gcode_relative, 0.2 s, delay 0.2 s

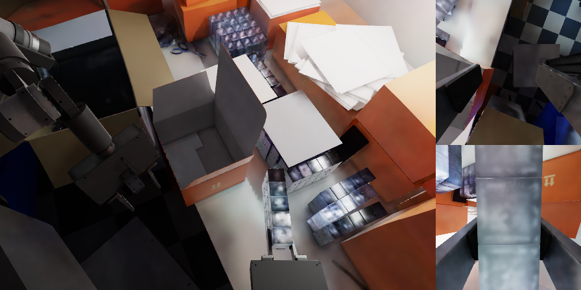R 461 -247 232, 66 65 -38, -71 70 -2, 43. L 281 41 327, 0 -35 -94, -100 0 0, 69. Camera 266 -227 958, 33 33 -89, 71 -70 0

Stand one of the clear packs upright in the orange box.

T1 G91 G1 X-56.7 Y28.7 Z-0.4 A0.2 B0.3 C13.0 S0.0
T2 G91 G1 X0.0 Y0.0 Z0.0 A0.0 B0.0 C0.0 S69.7
